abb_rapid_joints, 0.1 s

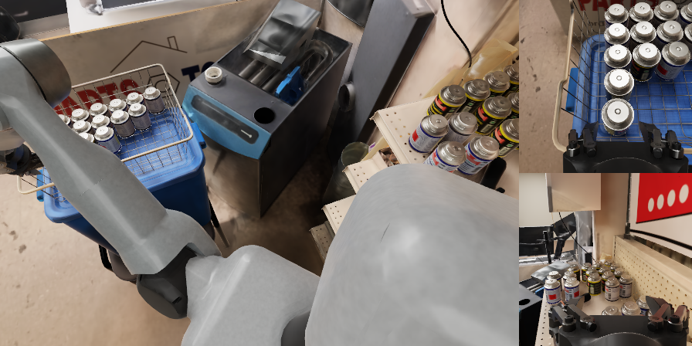R joints 25 -37 -28 83 70 -32 -80, 293 -581 290, 85 45 -27, 48 -88 1, 89. L joints 78 43 56 -85 -152 12 32, 83 812 -96, 20 31 -93, 78 -62 -4, 62. Camera -32 55 714, 42 22 -88, 46 -89 0
T_ROB_R: MoveAbsJ [25.0,-36.9,-28.0,82.5,70.2,-32.3,-80.1], vmax, fine, tool0;
T_ROB_R: g_MoveTo 89.4;
T_ROB_L: MoveAbsJ [77.9,43.2,55.7,-84.9,-152.1,11.8,32.4], vmax, fine, tool0;
T_ROB_L: g_MoveTo 61.7;

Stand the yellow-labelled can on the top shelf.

T_ROB_L: MoveAbsJ [78.9,38.8,53.0,-82.1,-152.6,11.4,30.1], vmax, fine, tool0;
T_ROB_L: g_MoveTo 62.6;
